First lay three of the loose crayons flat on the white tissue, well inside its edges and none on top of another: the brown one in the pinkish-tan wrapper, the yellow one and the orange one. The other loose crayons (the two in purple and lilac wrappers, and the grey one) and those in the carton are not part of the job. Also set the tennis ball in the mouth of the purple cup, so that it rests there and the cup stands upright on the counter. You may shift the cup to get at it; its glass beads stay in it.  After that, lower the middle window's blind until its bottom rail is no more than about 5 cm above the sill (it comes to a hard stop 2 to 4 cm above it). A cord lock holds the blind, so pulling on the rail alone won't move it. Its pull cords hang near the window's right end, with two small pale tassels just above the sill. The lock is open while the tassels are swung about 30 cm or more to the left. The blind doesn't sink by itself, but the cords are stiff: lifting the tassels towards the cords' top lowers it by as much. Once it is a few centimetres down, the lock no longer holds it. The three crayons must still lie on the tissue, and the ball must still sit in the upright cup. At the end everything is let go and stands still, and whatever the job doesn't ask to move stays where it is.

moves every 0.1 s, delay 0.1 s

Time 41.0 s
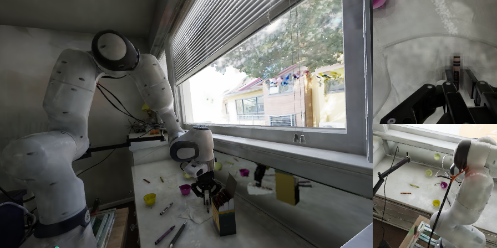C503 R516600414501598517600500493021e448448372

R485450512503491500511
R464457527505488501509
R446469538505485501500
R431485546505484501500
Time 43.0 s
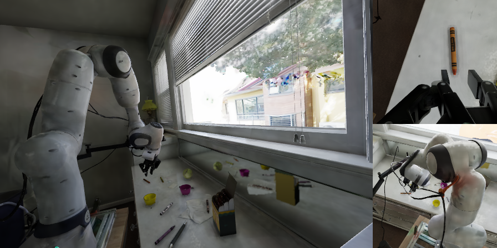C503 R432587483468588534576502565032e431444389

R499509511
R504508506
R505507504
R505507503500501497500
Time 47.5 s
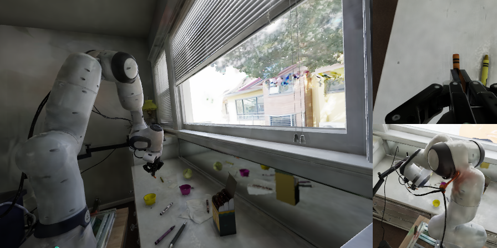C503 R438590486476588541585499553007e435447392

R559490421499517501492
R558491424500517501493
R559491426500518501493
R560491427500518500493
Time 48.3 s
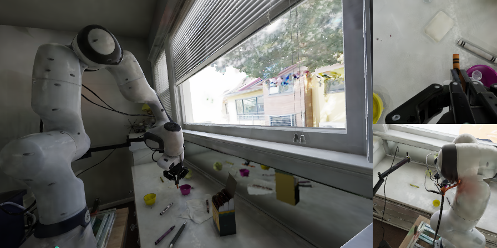C503 R483588442495589545599499514007e431440375

R558496433501517501493
R558500436502516501493
R549515448502510502492
R539530460502505502492
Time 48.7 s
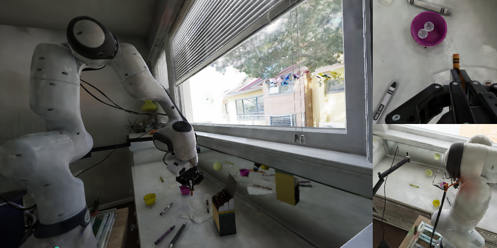C503 R502588422504589545600498496007e435440369

R522537479502501502492
R511538492502500502492
R505529499
R503518502
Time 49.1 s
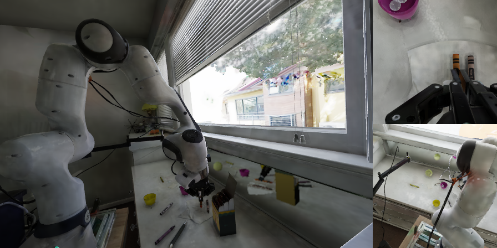C503 R510596413504589545600499493007e445445366

R502508502
R502501502
R501499501
R501498501
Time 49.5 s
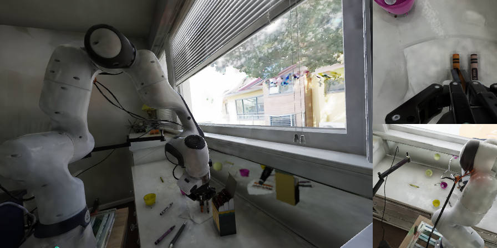C503 R510600414503589546600500493007e449448366

hold
hold
hold
hold
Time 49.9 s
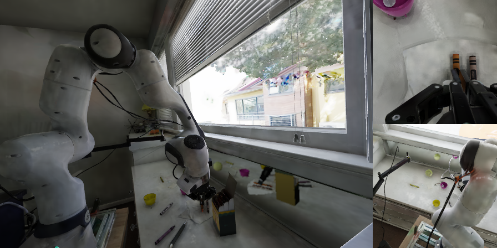C503 R510600414504589546600499493007e449448366

hold
hold
R498500499
R498500500
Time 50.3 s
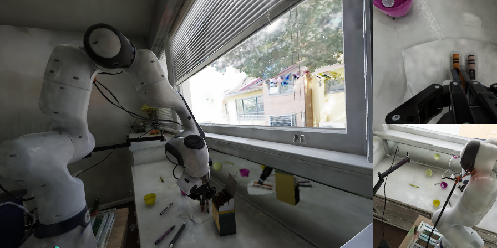C503 R511600414504588547600499492007e449448366

R498500500
R498500499500500501514
R498500499500500501510
R498487499500499501509
R499474499500498501500
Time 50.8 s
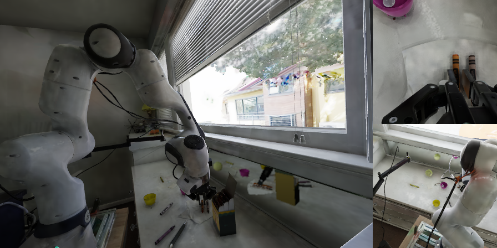C503 R510600414504588547600499493017e449447366

R491459509500495501513
R482447518500494501515
R463454537499491501513
R447466554498490501500
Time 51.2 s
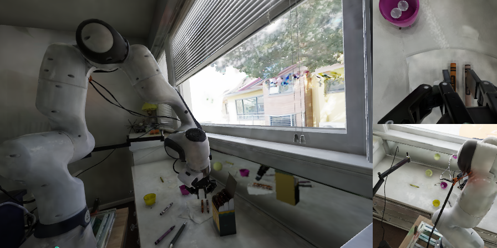C503 R510592417502588548600499498030e443444367

R436482566497488501500
R432493570497488501500
R436499569497489500500
R440501568498490500500
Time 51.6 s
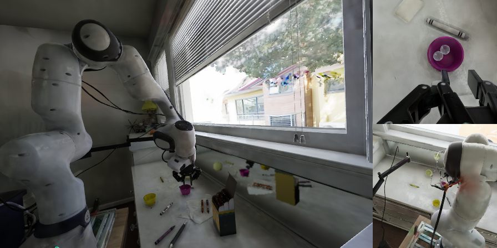C503 R492587437495588546599500512032e434440372

R443502568498490500500
R445504569498491500500
R446506572498491500500
R447507575499490500500
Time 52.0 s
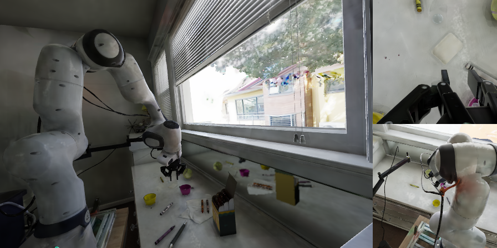C503 R473587457490589544597499524032e431441379

R452508572499490500500
R457509568499491501500
R470508553499494501500
R481507540500497501500
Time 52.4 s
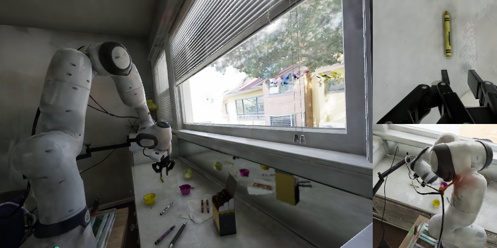C503 R458588475485590541594499535032e432444386

R494506524
R501504513
R504503508
R504502506
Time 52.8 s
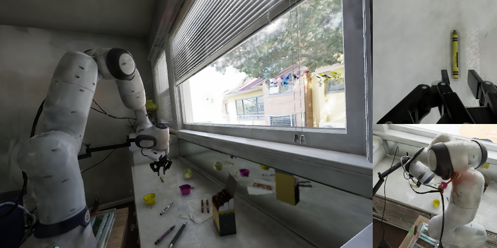C503 R452589483483590541592500538032e434446390

R503501506
R503501506
R502501506
R501501504
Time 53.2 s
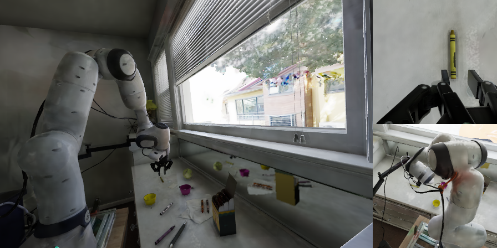C503 R453589484484590541593500538032e435447391

R500501503
hold
hold
hold
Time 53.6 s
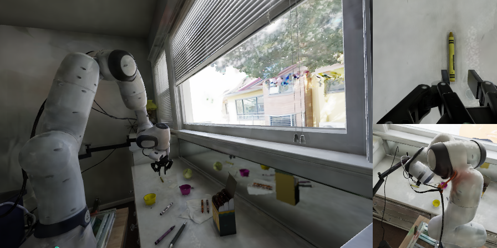C503 R454590485484590541593500537032e435447392

hold
R496508509
R492517519
R488528528
R486537532
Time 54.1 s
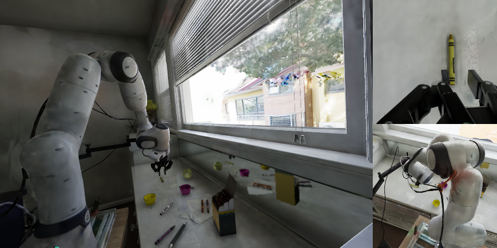C503 R453591486484590541593500537032e435448393

R490534526
R495527518
R501516511
R503506506
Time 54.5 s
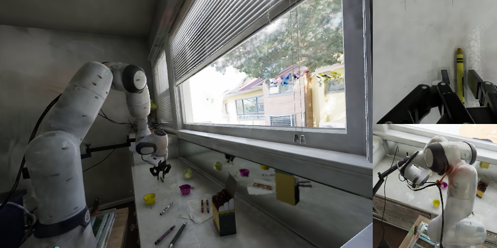C503 R449600493484590540593500537032e440456401

R503500504
R502498502
hold
hold
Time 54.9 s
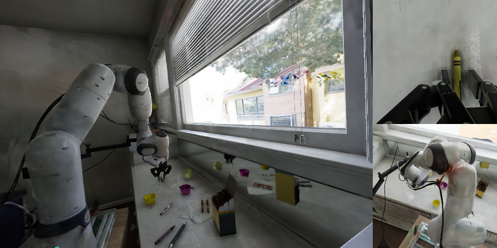C503 R449601495484590541593500537032e442457403

R500499500500499500468
R500499500500499500468
R500499500500499500471
R499499500500499500481
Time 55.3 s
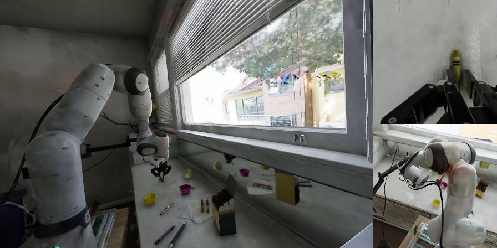C503 R450601495484590541593500537014e442457403

R499499500500499500491
R499499499500499500492
R499499499500499500492
R500499499500500500492
hold
R501487496
R502474493500502500492
R511454477500505500492
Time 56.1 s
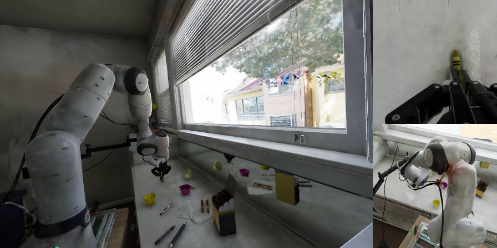C503 R450601495484590541593500537007e441456402

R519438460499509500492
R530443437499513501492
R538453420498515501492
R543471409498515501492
